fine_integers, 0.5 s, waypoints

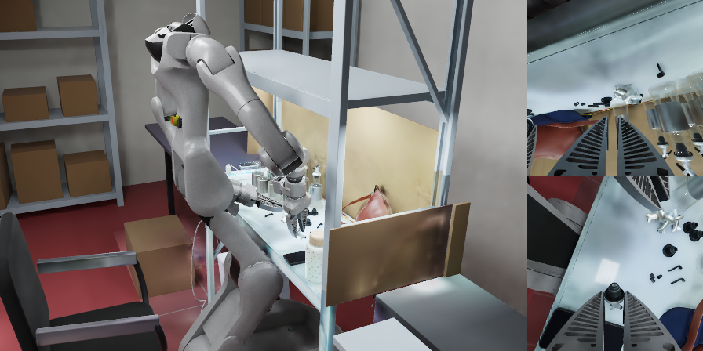R 346 -60 59, 18 22 -96, 90 34 25, 32. L 354 126 76, 90 -17 -41, 24 96 14, 16. Camera -409 -1583 893, 35 87 -34, 93 -38 0
34637,-5980,5926,17270,25499,4473,3244,35418,12606,7578,3409,19683,-156,1564

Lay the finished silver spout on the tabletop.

35139,-6880,3672,13731,26171,3520,0,35421,12600,7586,3420,19688,-169,1597
